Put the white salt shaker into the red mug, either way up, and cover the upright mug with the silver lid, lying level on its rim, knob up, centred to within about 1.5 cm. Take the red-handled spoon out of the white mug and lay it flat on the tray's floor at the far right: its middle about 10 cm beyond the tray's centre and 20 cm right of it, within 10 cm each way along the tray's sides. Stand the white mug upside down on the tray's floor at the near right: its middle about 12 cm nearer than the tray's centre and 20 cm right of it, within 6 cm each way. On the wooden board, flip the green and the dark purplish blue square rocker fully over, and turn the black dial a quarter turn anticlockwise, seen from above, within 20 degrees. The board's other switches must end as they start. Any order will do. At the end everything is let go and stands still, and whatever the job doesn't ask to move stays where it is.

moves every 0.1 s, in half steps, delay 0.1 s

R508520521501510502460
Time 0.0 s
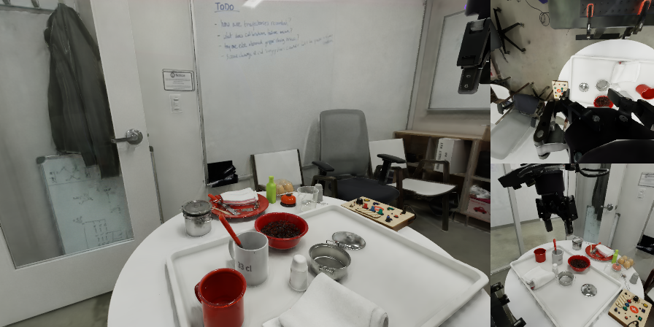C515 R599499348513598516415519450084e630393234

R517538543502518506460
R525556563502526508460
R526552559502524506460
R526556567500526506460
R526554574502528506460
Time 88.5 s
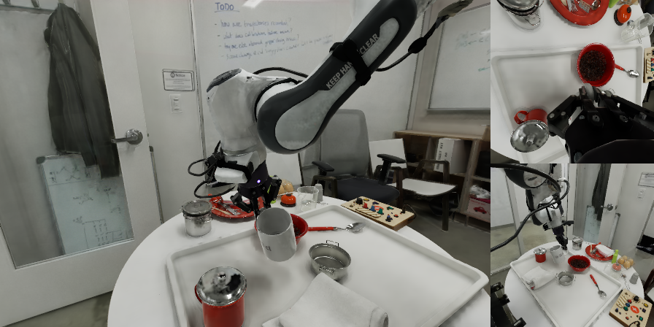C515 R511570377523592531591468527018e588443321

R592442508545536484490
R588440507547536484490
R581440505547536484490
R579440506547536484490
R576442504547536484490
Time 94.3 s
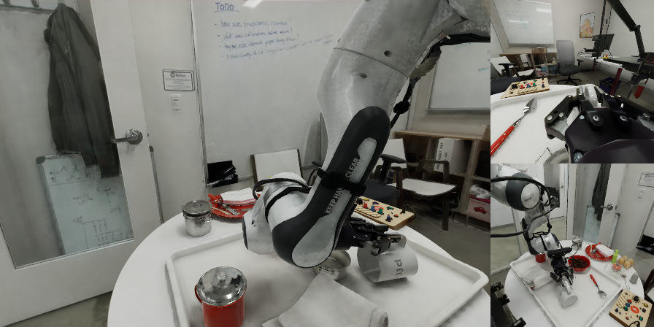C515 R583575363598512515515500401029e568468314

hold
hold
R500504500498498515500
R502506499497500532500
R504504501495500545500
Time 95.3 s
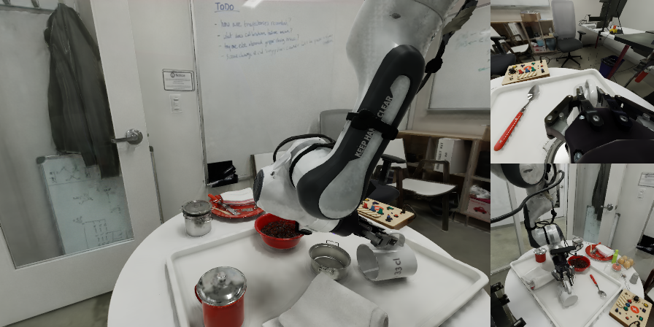C515 R582578364587547513515498401029e580448318

R514494490495500554500
R512496490495500552500
R510496493495500552500
R511494495493500552500
R510494497491498553500
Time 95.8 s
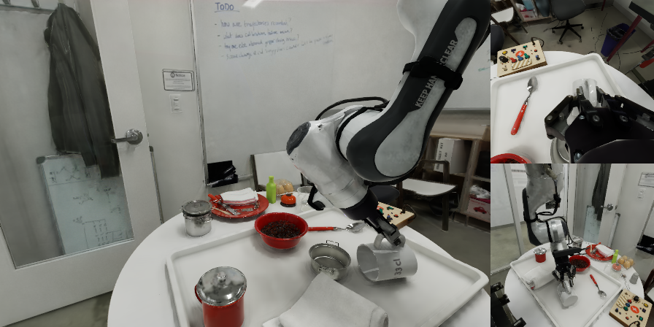C515 R583579363566575510515500401029e597432319

R510494499491498553500
R509494502493496552500
R507494504493496552500
R507496504493496552500
R506496507493496552500
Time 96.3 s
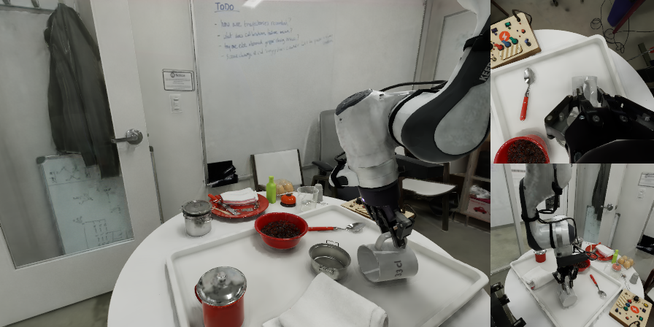C515 R584580362535593505514500401029e613423318

R507496508493498552500e585492498
R505498509491498553500e590504500
R503498510491500553500
R501498510491500553500
R499502511491500555500
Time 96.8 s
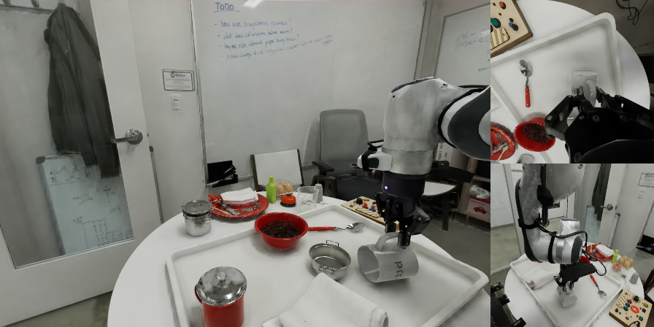C515 R585579362502600500515500401029e630422317

R497510511490500557500
R496514514494500543500
R492516517496500528500
R486516517498500515500
R480512516498500509500
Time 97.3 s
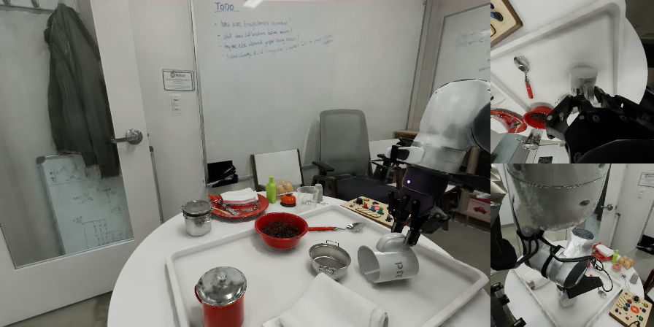C515 R587579361477597497515500401029e650427315

R480508518
R490506522
R496508520
R501510516
R501510510
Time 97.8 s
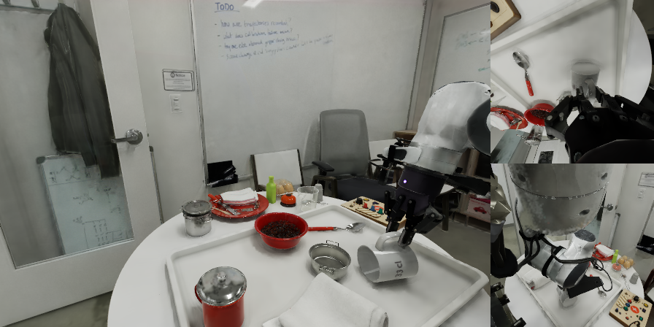C515 R585579362474596496515500401029e651429316

R501508504
R504506499
R505502496
R507500496
R508500498
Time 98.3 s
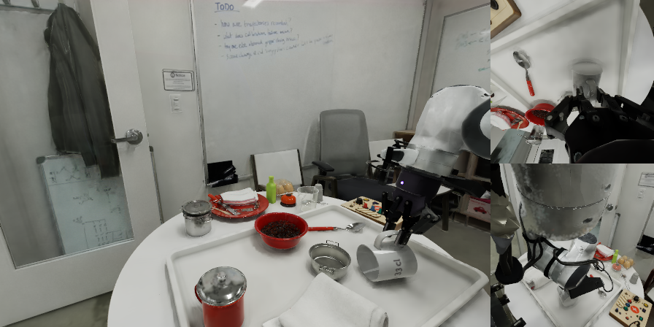C515 R584580363473596496515500401029e652431317

R508500498
R506498498
R506498498
R504496499
R504496499
R504496501
R504496501
R502496499
hold
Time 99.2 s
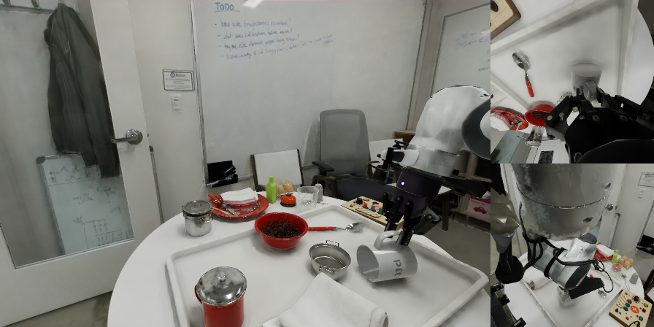C515 R585580363474596496515500401029e651431317

hold
hold
hold
hold
R501500496500500500471
R501500498500500500471
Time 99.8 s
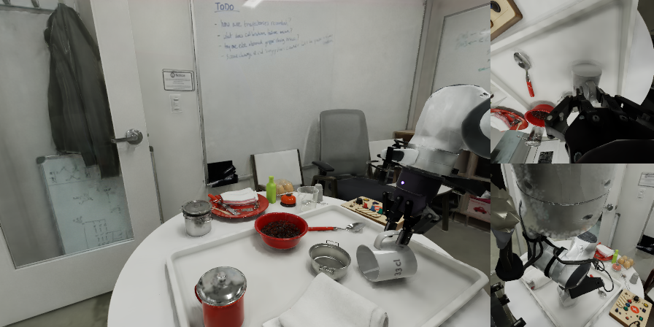C515 R585580363474597496515500401028e651430317

R499500498500500500473
R500498500500500500482
R500498500500500500483
R500500500500500500483
R500500500500500500483
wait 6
R496486499502500491490
R491474498503500482490
R485466498505500467490
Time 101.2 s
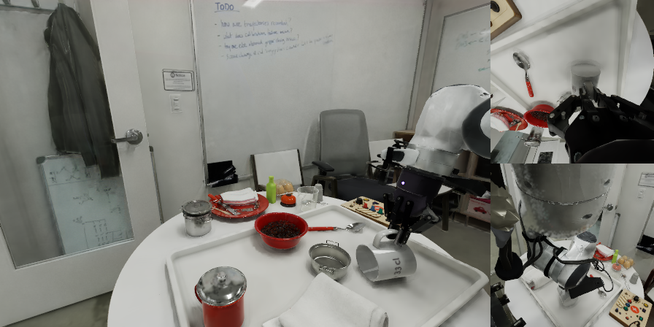C515 R585580363475597496516500401017e649429317

R479460500508500456490
R476456503511500447490
R476456505514500444490
R480458510514502444490
R484462515514502444490
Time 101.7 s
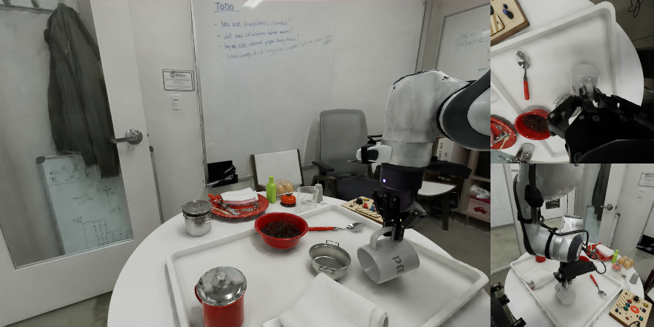C515 R580575360502600498517497401017e630420315

R491472517515502445490
R493480519515502445490
R497492520514502448490
R497500520514500448490
R497510520512500448490
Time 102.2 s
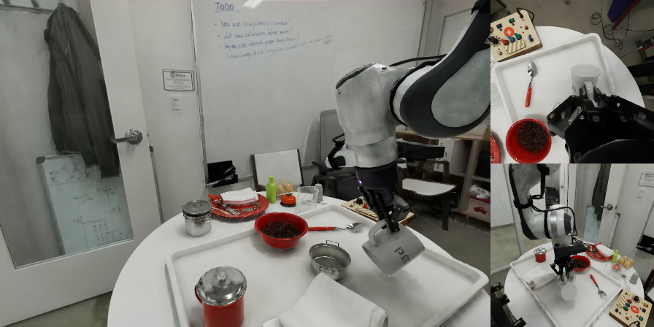C515 R579570360536593504516499401017e611417312

R497522518511500447490
R496534516509502447490
R496542516509502447490
R497550518509502447490
R497554518509500445490
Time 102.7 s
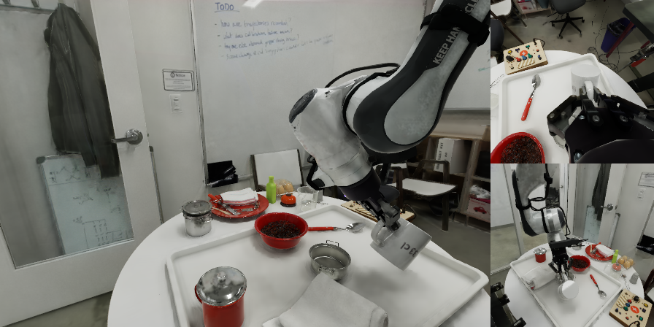C515 R579569360565575510516500401017e596424313

R497560518509500445490
R494566516508500443490
R491570513510502443490e390666510
R491572511509502445490
R492564509506502458490
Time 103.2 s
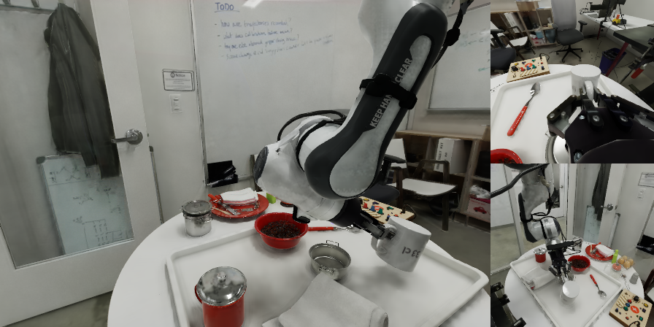C515 R578574361585550515517500401017e580442316

R495560504504504465490
R501552502504506470490
R505544503502506472490
R504542499501506475490
R505538496501506481490
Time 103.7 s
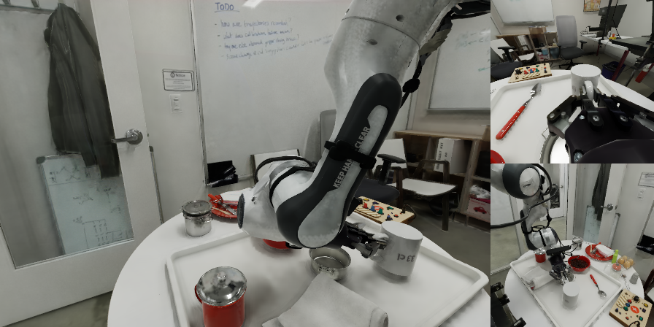C515 R576580362593532517518502402017e570459314

R507538494498506486490
R508536491497504488490
R510536491495504491490
R512530490495504491490
R512526490494504493490
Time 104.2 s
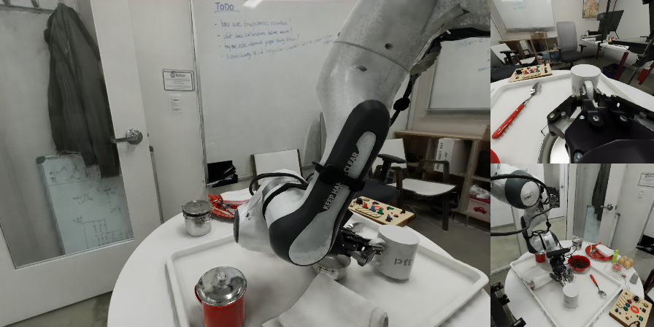C515 R576584363594528518518503402017e568466313

R514520490494504493490
R514518490494504493490
R514518490494504493490
R514518490494504493490
R512518490494504493490
R508514493496502495490
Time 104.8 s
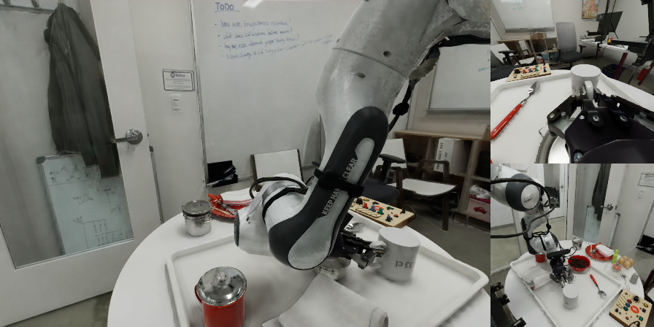C515 R576586362595527517517502401017e567468313

R503508497
R498504499
R498504499
R498504499
R498504499499500502540
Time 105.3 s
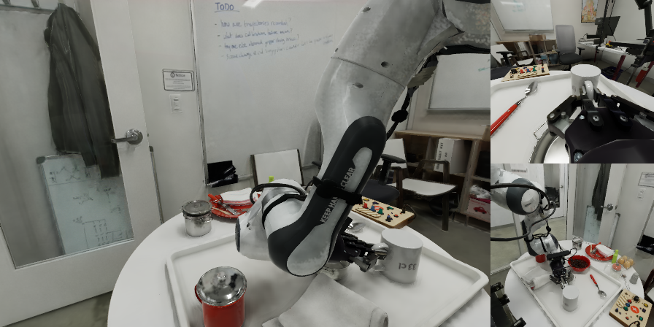C515 R577586362596525515516500401017e567471313

R498504499499500502540
R498504499499500502540
R499504498501500502540
R500504500501500502540
R500504500501500502540
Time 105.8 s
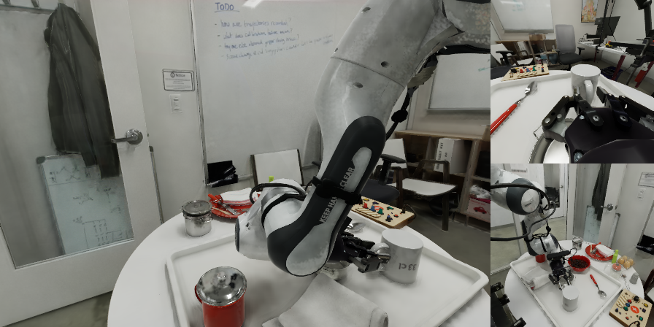C515 R577586362596525515516500401046e567471313

R500504500501500502533
R500504500501500502525
R500504500501500502516
R500504500501500502508
hold
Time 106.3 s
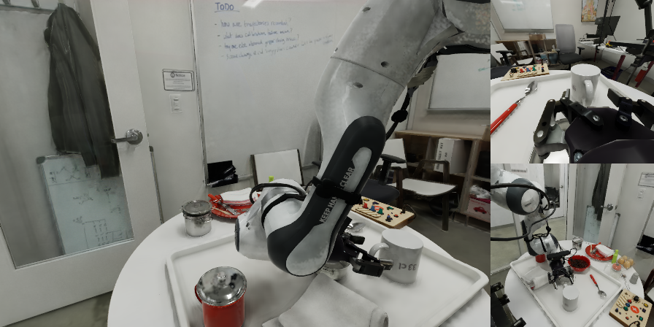C515 R577587362596525515516500401084e567471313

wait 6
R486486496
R471472494
R452438491498500507500
R434404488498500513500
R438362489496500528500
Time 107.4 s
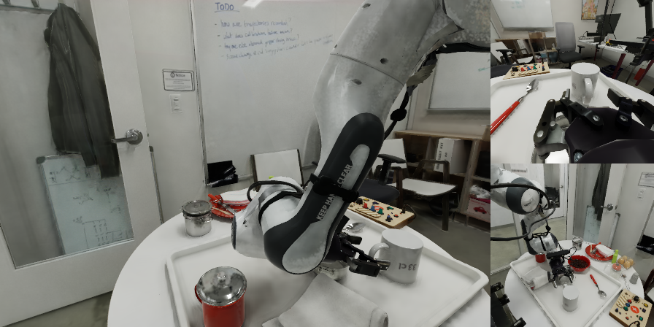C515 R574586361595528515516500401084e567468313

R452332487492500538500
R480360487491500532500
R498356488490498536500
R511356486489496541500
R514392483491496532500
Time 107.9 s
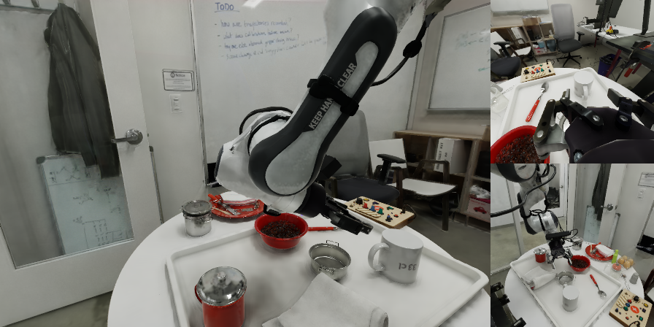C515 R563564362587547513514502401084e573445312

R516422483492494521500
R515456481494494508500
R511484480494494502500
R506496484496494499500
R503496489496494501500
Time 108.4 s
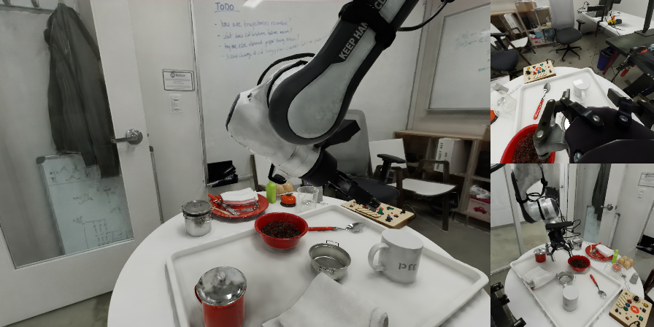C515 R565553361581557512514501401084e582429310

R501490496
R501486502
R501486504
R502490506
R501496504
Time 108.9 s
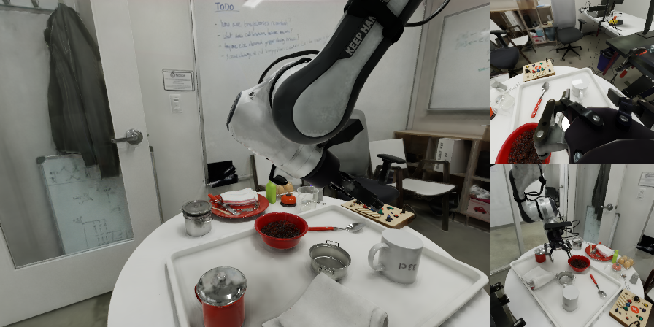C515 R565552359581557513516500401084e582428309

hold
R500506500
R500506500
R498504501
R499504502
R499504502
R499504502
R499504502
R499504502
R499504502
R499504502
R499504502
R499502502
R497502503
R497500503
R497500503
hold
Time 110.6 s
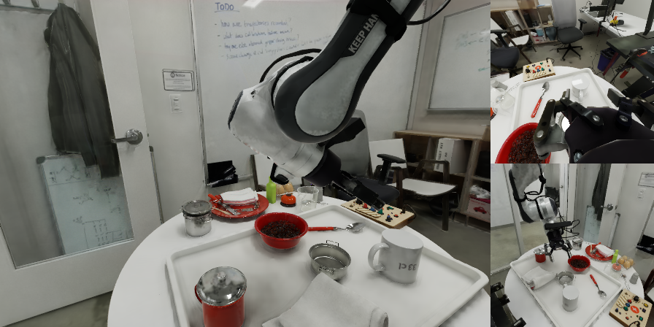C515 R565552360581557513516500401084e583427309

hold
hold
hold
hold
hold
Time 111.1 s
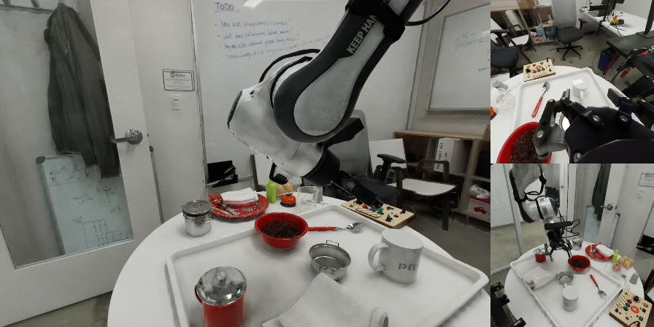C515 R565552360581558513516500401084e583428309

hold
hold
hold
hold
hold
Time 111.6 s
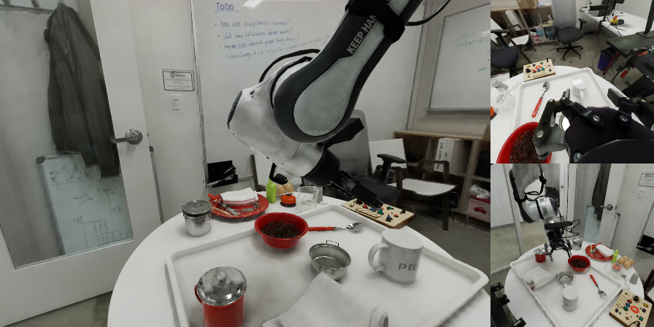C515 R565552360581558513516500401084e583428309

hold
hold
hold
hold
hold
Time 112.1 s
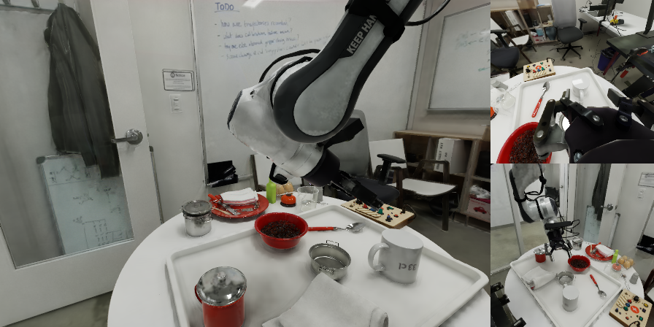C515 R565552360581558513516500401084e583428309

done
